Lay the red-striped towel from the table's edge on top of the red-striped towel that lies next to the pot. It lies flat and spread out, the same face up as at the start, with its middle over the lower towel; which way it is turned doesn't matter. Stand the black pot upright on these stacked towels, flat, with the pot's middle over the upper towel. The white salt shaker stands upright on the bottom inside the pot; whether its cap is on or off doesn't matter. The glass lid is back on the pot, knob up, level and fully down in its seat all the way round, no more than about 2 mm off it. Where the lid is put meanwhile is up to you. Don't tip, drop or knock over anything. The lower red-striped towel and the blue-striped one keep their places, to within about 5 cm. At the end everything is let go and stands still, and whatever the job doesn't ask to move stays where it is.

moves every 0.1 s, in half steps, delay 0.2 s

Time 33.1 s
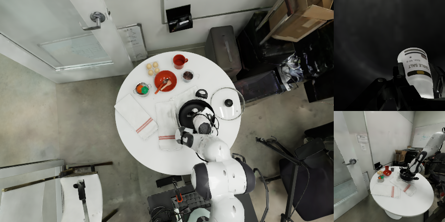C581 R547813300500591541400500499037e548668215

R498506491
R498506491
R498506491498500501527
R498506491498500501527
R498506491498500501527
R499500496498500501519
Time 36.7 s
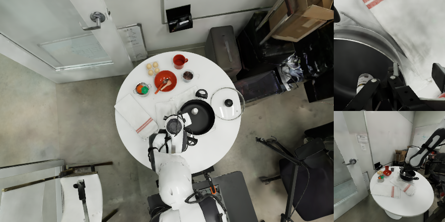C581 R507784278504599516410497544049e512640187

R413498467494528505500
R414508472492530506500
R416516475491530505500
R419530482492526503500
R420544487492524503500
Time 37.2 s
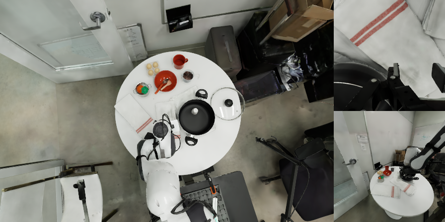C581 R492785268503600509418498557049e506640182

R424564491495524504500
R428574493495522504500
R446564502497518502500
R453562509497516502500
R459556512498516501500
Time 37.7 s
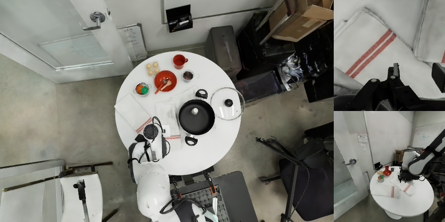C581 R482792262502600503424499565049e501644182

R459552512498516504500
R462548513498514504500
R464542513498512504500
R468538515500512503500
R471532515500512503500
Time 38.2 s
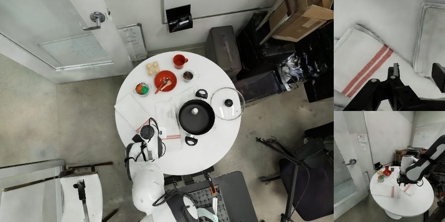C581 R477800260502600501428501569049e497650184

R473532514500510503500
R473530514498510504500
R473530511498510504500
R474526513498510504500
R478522515500508503500
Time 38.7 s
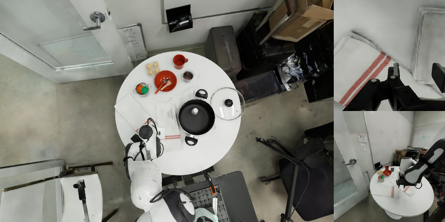C581 R475804259501600500430501572049e496653185

R481518515500506503500
R483514514500506503500
R483514514500506503500
R483512514500506503500
R484512512
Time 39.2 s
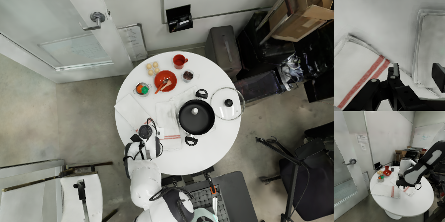C581 R474805260501600500431501572049e495655186

R490510510
R497508505
R498502501
hold
R500496497
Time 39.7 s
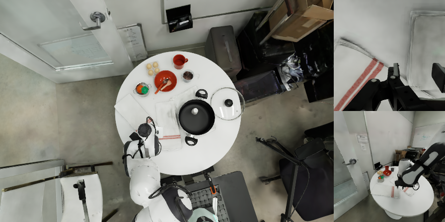C581 R472807261500600500433501574049e495657187

R500496497
R500496497
R500496497
R500496497
R500496497
R500496497
R500496497
R500496497
R502496496
R502496496
R502496496
R502498496
R503498498
R503498498
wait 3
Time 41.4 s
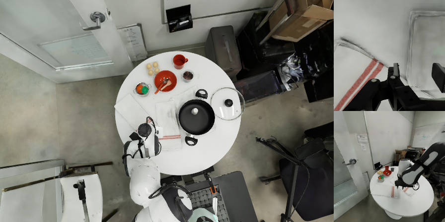C581 R472806261500600499433501574049e495657187

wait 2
R497520502
R491538505
R488554504
R487564510
R487566518
R487564526
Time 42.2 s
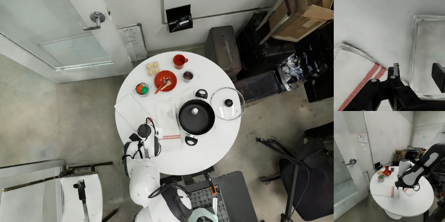C581 R471809259501600498432502573049e494658187

R488556530506502501500
R490550529507504502500
R490540529507504502500
R490538526507504502500
R492538525507504502500
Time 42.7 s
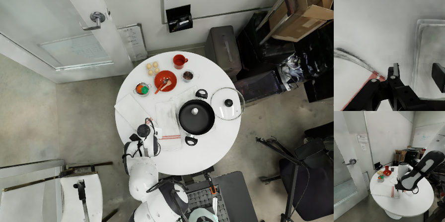C581 R471815259501600497432503573049e493663189

R492538525507504502500
R493538523507504502500
R495534522505504503500
R495530522505504503500
R495524522505502503500
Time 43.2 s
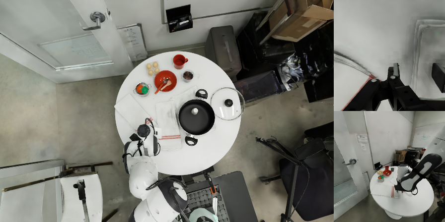C581 R470819259501600497432503573049e492665190

R495522522507502502500
R493520521506502501500
R493522521506502501500
R495520517
R497516512
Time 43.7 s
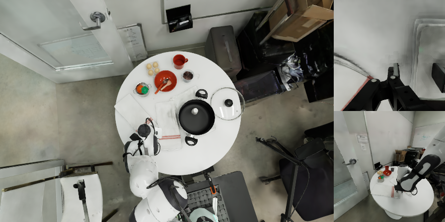C581 R470820260501600498432502573049e492667191

R498510507
R500504503
R502504499
R503504498
R503504498
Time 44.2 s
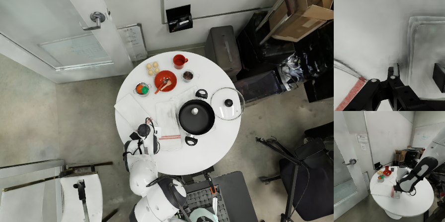C581 R469821262500600500433500574049e492669192

R503504498
R503504498500500500460
R503504498500500500460
R503504495499500498460
R508506488496500498465
R512508486496500498475
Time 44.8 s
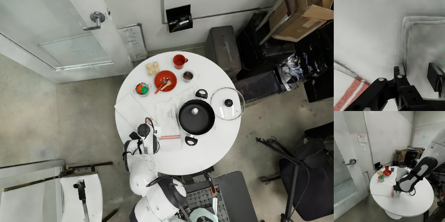C581 R468821264499600501433499574025e492669192

R510510484496498498486
R509508485496498498491
R509508485496498498491
R509508485496498498491
R509508485
R509508485
R509508485
R509508485
R504482489
R502458493
R496426498
R491394505
R481356515
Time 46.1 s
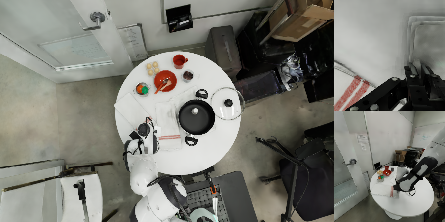C581 R468820264499600501433498574009e492667191

R475330520
R483360508
R482358509
R483356511496498495491
R479342519495498494491
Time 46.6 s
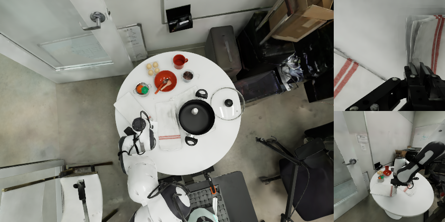C581 R462800270498600501433497574009e494658187

R473328524496498495491
R470320526496500495491
R470320526496500495491
R473324524496500495491
R474330526496500495491
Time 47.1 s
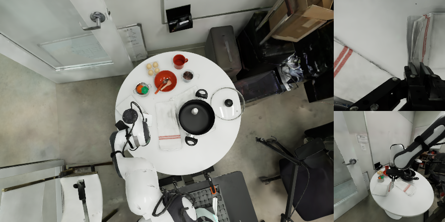C581 R456775278498600501433497574009e497649183

R482356519497500492491
R488378514497498492491
R498418504497498492491
R508448497497500492491
R514468492497500492491
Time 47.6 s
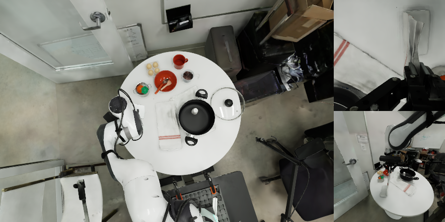C581 R449752283497600501433498574009e500645182

R515476490498500494491
R515476490498500494491
R515476490498500494491
R513476490
R508478491
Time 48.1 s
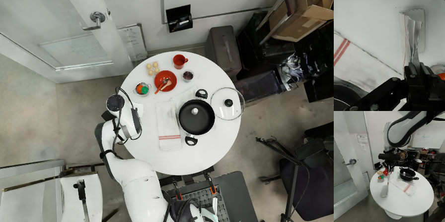C581 R450751283498600500433499574009e501644182

R504484492
R499492493
R501500494
R502504496
R503506498
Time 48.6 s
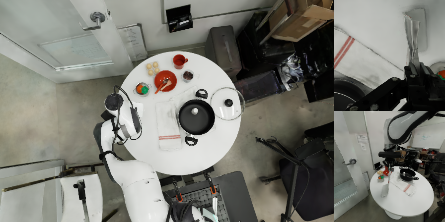C581 R451748283500600500433500574009e501643181

R503506498
hold
hold
hold
R497498502
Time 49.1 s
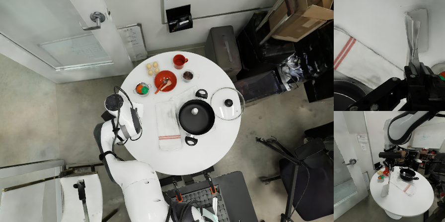C581 R451748282500600499433501574009e501643181

R498498504
R498498504
R498500504
hold
hold
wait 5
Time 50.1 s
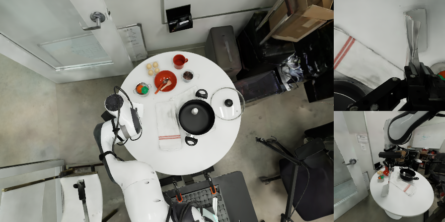C581 R451748282500600500433500574009e501643181

R515500503503506495491
R533500507508512491491
R559500517508522488491
R577498526508530488491
R586496534507534492491
R589494541503536495491
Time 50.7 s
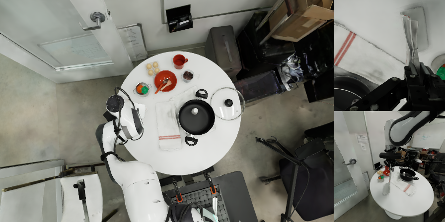C581 R457749285505600503439501579009e501643181

R589494541500536500491
R586496544498538504491
R585498542497538505491
R582498539495538509491
R580500533494538512491
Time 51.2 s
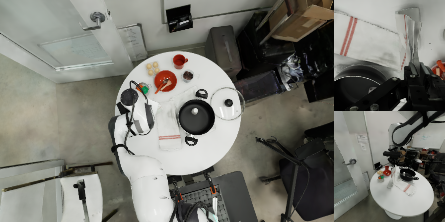C581 R475748293508600504458500591009e504642183

R579500529493540513491
R572512509494536512491
R565520492493532511491
R540536460493522508491
R520544438496514508491
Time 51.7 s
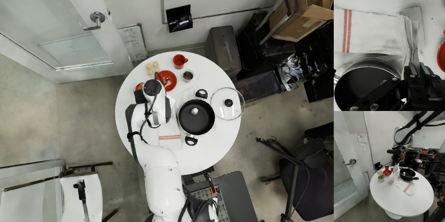C581 R492750299503600501479499598009e509642186

R505550422498508507491
R498554414499504506491
R496554411499504506491
R499554412501504507491
R500554413501504507491
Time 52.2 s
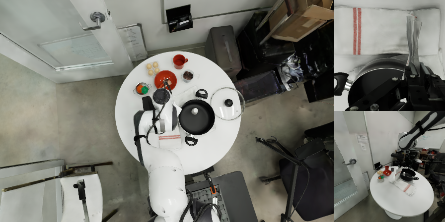C581 R497760288503600500484501599009e510639184

R502554416501504507491
R502554419501502507491
R502554422501502507491
R501556425499500506491
R502558429499500506491
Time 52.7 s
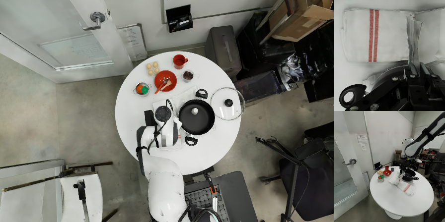C581 R498771274503600500485501599009e509636180

R502560432499500506491
R503562433501500507491
R504564438501500507491
R507566441499498506491
R508570445
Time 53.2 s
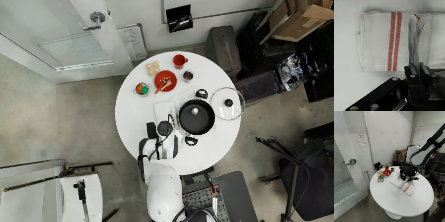C581 R499785258502600500486501599009e508637179

R509574450
R508580453
R508584455
R509586460
R507582467
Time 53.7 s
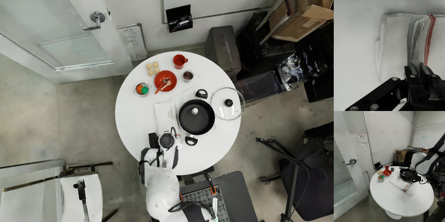C581 R501796247501600499485501599009e506639181

R505562481
R503556488
R499552493
R499550496
R497546500
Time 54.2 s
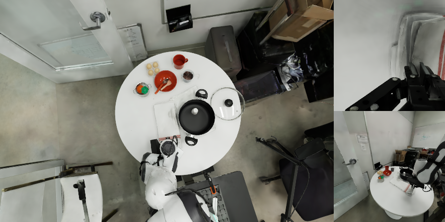C581 R503808239502600499484501599009e505645187

R497542502
R495538507
R493536508
R492534509
R492534509
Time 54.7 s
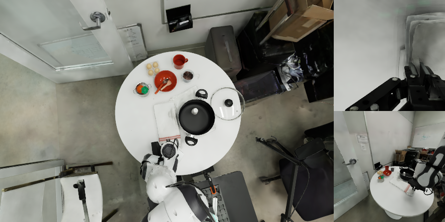C581 R504813236502600500484501599009e505649191

R492534509
R493530511
R493526511
R493520513
R493518513
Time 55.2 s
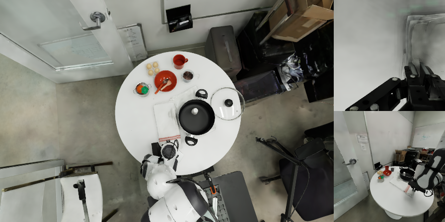C581 R504816235502600500484501599009e505651193

R493516513
R493516513
R494514512
R496512508
R498506504
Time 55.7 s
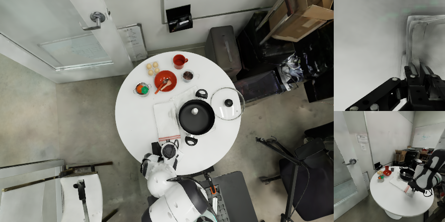C581 R503818236501600500485500599009e506653194

hold
R498498497
R498496494
R499496496
R499496496
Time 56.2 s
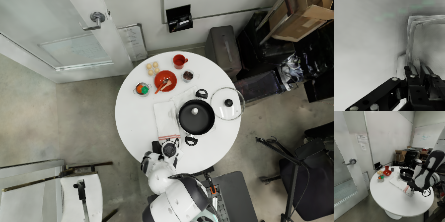C581 R502819237500600500485500599009e506654195

R499496496
R499496496
R499496496
R499496496
R499496496
R500496497
R500496497
R502496496
R503496498
R503496498
R502496499
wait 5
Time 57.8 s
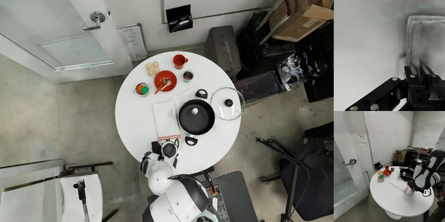C581 R503818237500600499485501599009e506654195

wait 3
R500502500500502500534
R500502500500502500534
R500502500500502500533
R500502500500500500522
R500502500500500500512
hold
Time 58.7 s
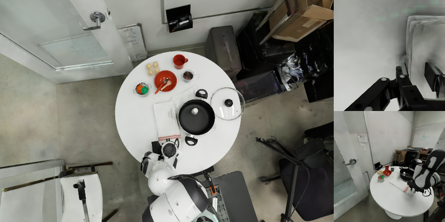C581 R503818237500600499485501599035e506654195

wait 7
R500478500500498500500
R500456500500496500500
R500412500500490500500
R499374498501486502500
R496344495501484502500
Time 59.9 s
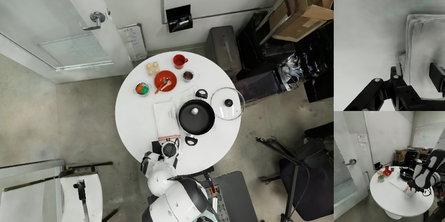C581 R503816237501600499484501599042e506650192

R497328490500482503500
R514336489498482501500
R532350492498482501500
R555390502498484501500
R570424511498484501500
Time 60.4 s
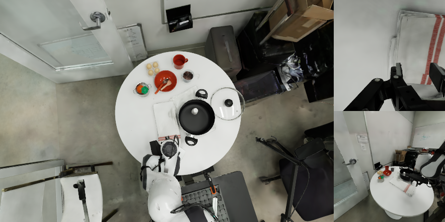C581 R504790240501600500474500596042e510634178

R580458520498484501500
R584480528498482501500
R587492535501482502500
R586496541501482502500
R585496545501482502500
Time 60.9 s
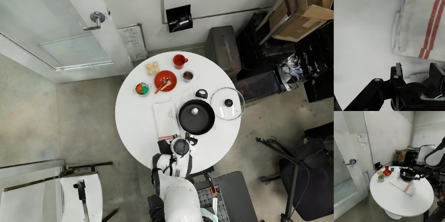C581 R517782242500600499469501595042e520627173

R581498548501482502500
R577500551501482502500
R576502554501482502500
R576506554500482500500
R578508556502482499500
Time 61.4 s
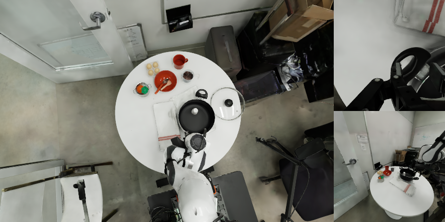C581 R535782248500600499462501592042e526627179

R579510557502482499500
R575512555502482499500
R555510546500484500500
R548510544500486500500
R541508542500486500500
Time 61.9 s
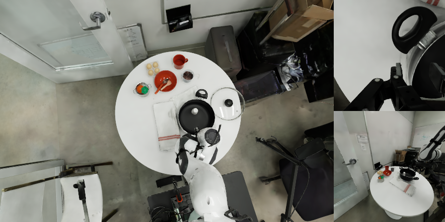C581 R550782254500600500456500590042e531629183

R537508540500486500500
R536508538500488500500
R532508533502490499500
R526506530502490499500
R522506528502490499500
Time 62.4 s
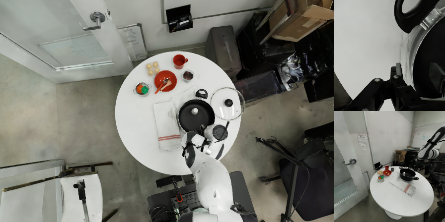C581 R557783258500600499453501588042e533631187

R520506528500490500500
R520506528500490500500
R520506528500490500500
R516506526502490499500
R510504523502492499500
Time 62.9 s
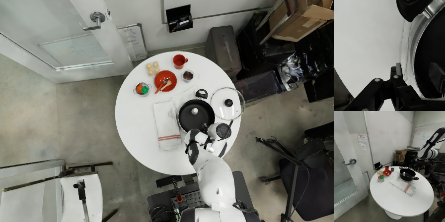C581 R561783259500600499451501587042e534632188

R505504519500492500500
R502504519500492500500
R502504519500492500500
R505504519502492499500
R505504516502494499500
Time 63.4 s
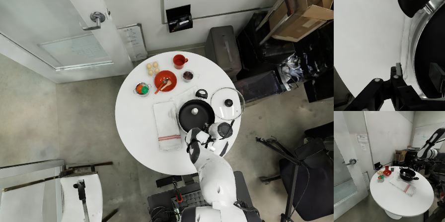C581 R561783260500600499450500587042e535632189

R506504511
R502502506
hold
hold
hold
